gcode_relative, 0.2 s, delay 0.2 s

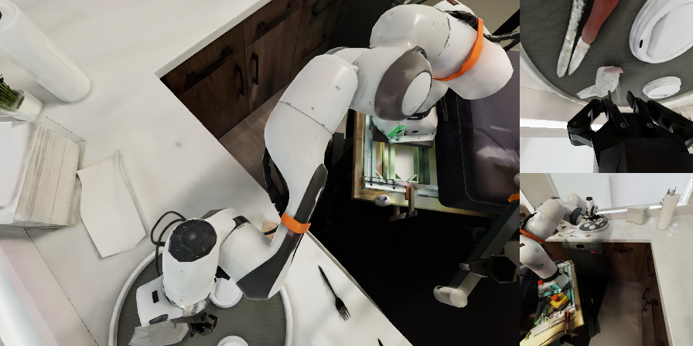R 551 716 74, 13 57 -81, -97 23 1, 40. Camera 405 522 737, 4 -29 -96, -99 -15 0

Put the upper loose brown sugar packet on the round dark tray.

G91 G1 X-13.2 Y-18.9 Z11.6 A-2.5 B1.0 C-1.6 S40.1
